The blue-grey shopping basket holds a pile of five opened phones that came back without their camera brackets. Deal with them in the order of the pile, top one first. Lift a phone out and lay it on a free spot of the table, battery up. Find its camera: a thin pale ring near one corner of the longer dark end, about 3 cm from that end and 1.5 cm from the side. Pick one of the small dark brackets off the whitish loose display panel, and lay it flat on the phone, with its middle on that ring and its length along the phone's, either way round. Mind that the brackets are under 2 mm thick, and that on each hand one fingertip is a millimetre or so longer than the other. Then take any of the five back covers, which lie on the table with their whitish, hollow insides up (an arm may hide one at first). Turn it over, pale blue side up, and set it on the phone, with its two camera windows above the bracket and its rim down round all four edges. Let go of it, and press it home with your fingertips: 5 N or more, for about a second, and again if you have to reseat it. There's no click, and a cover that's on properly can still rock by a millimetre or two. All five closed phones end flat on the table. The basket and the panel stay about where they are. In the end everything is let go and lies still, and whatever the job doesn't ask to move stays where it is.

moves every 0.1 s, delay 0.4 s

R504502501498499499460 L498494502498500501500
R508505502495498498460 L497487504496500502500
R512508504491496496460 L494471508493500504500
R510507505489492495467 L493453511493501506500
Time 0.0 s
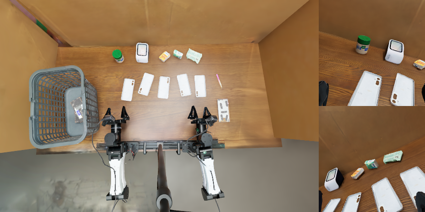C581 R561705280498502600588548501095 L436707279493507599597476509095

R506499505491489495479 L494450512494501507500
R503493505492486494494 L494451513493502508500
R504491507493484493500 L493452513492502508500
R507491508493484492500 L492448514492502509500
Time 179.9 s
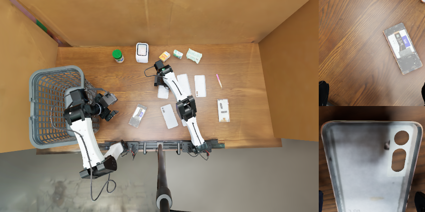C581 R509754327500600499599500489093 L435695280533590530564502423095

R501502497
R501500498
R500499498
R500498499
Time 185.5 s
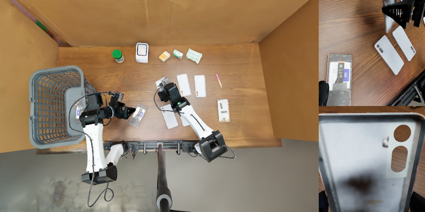C581 R509725311469576557587498550081 L459697279564570530576446464095

R492496476515478500500 L527494493488499480500
R492496475515479500500 L526494492487499480500
R493495477516479500500 L525493492487500480500
R494495477516479500500 L524494492486501480500
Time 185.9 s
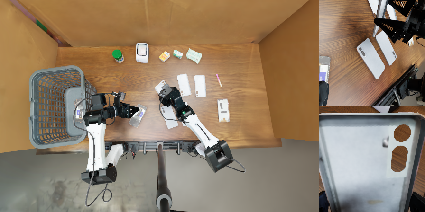C581 R508720306456562564576488564081 L466697278574561528567431472095

R494495477516479500500 L524494493486501480500
R494495476516479500500 L524496493485502480500
R494495476516479501500 L523497492483502481500
R494496475516478501500 L522496492482502481500
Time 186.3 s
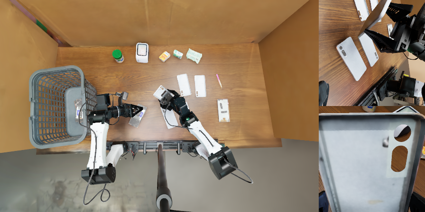C581 R507715300442548565562475574081 L472696277583550523554418481095

R493496474515478501500 L522496492481503482500
R493496473515478501500 L521496490480503482500
R493495473516478501500 L520497490479504483500
R493495473516478501500 L519497489478504483500
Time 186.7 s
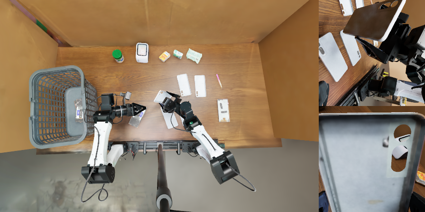C581 R506711294429534562549461578081 L478696277591538519540409489095

R493496472516477501500 L518497489478504485500
R494495472516477501500 L516498488476504486500
R494497472516477501500 L514497488477505488500
R494498471515478501500 L512497487478505490500
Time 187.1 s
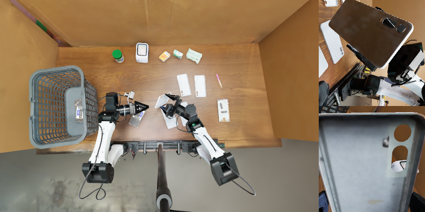C581 R505706289418521553535446577081 L484696277596525514525403499095

R495501472514478501500 L511498488480505492500
R496503472513478500500 L510500489481504493500
R496503473513478500500 L509501490482504493500
R496501473514478500500 L509503491481504494500
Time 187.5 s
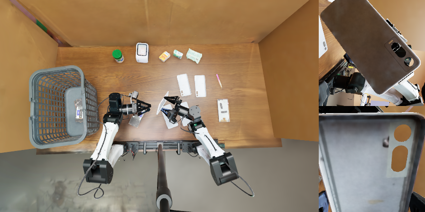C581 R504700283408509538522430568081 L488695277599514509513401510095

R497504480509484500500 L507505492480504497500
R497503482508485500500 L506506492481504498500
R498501485508486501500 L506504493488503497500
R498500486508487501500 L506504494490503497500
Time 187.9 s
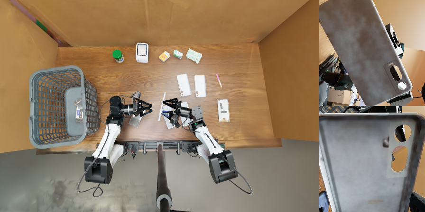C581 R504697276402501520511418556081 L491694276600506506505401515095

R498502491504490500500 L505506494487503499500
R498501493503491500500 L505506495488503499500
R498499494505492500500 L505504495492503499500
R498497495506491500500 L505504495492503498500
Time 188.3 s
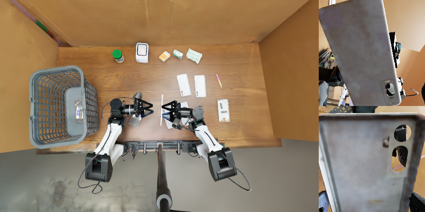C581 R503695270400498506505411546081 L492694275600503504502403523095

R498495495507491501500 L505504495492503498500
R498496496506492501500 L505505495491502499500
R498500498502494500500 L504506495491502500500
R498501501500496500500 L503504496494502500500
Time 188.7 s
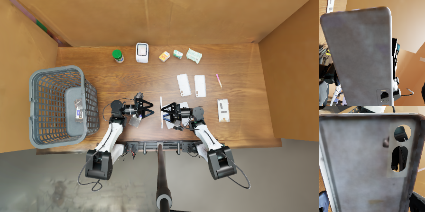C581 R503695267400498497501409541081 L493694275600501503500404529095

R497501503 L503503496496502500500
R497501504 L503503496497502500500
R497501504 L502503497
R497501504 L501502498
